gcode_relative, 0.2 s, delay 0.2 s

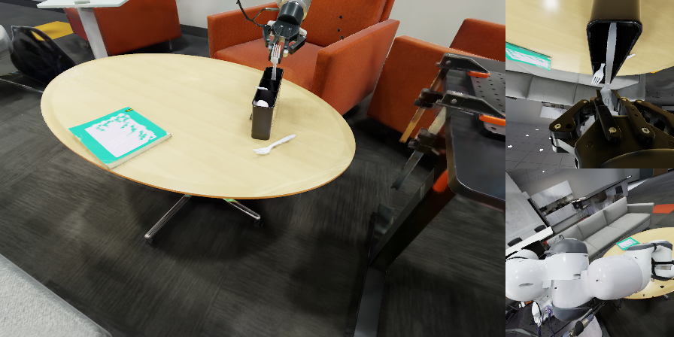R 625 -76 178, -7 85 -53, -97 -17 -16, 24. Camera 354 616 443, 31 -65 -70, -89 -45 2

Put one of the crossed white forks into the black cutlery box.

G91 G1 X-0.1 Y-0.4 Z-4.3 A0.0 B0.0 C0.0 S0.4
